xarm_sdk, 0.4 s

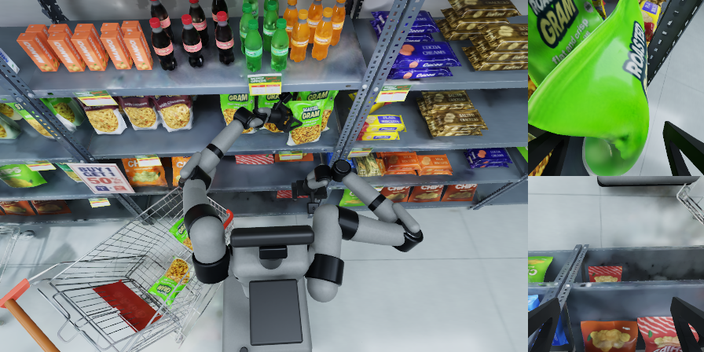R 304 -177 -16, -1 3 -100, 1 100 3, 89. L 578 -141 160, 23 -87 -43, -92 -34 21, 76. Camera -186 31 1043, 49 -3 -87, -5 -100 1
right.set_servo_cartesian([304.4, -177.3, -15.5, 178.5, -0.5, 179.4])
right.set_gripper_position(842)
left.set_servo_cartesian([577.8, -141.5, 160.0, 154.6, -61.4, -46.9])
left.set_gripper_position(718)

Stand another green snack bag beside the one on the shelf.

left.set_servo_cartesian([555.1, -99.0, 182.5, 154.6, -61.3, -40.6])
left.set_gripper_position(719)
